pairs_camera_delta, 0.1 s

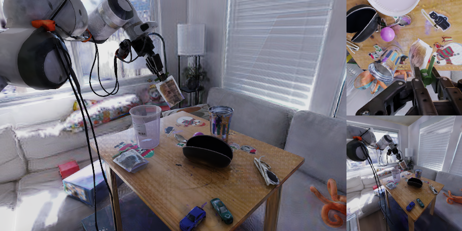R -44 -149 852, 51 85 15, -31 2 95, 19. Camera 415, -2 -92 -38

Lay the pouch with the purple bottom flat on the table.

position x=+16 y=+40 z=+41 rotation rx=-17.3 ry=-12.8 rz=-15.3 grip=-19
